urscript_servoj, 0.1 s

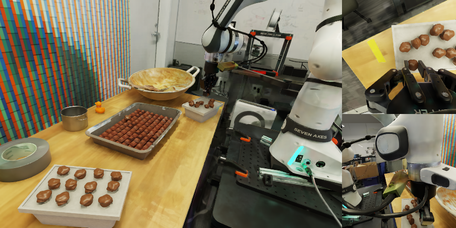R joints -22 12 -13 -141 6 152 -20, 391 -280 101, -1 0 -100, 34 94 0, 23. Camera 194 665 417, 34 -83 -44, -90 -42 11
servoj([-0.3759, 0.2009, -0.2315, -2.4614, 0.1040, 2.6555, -0.3488])
rq_move(184)

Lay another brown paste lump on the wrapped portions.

servoj([-0.3685, 0.1776, -0.2347, -2.4673, 0.0920, 2.6403, -0.3346])
rq_move(185)
